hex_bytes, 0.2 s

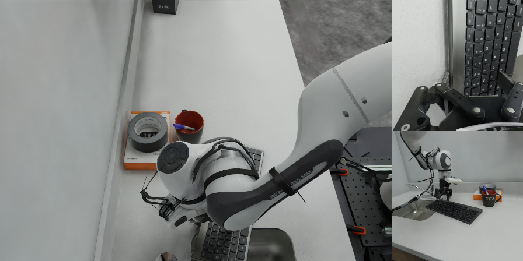R 50 849 305, 28 96 -4, 94 -28 -22, 83. Camera 865, 0 81 59, 100 0 0

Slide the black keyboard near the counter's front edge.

7F49168498148506F3000
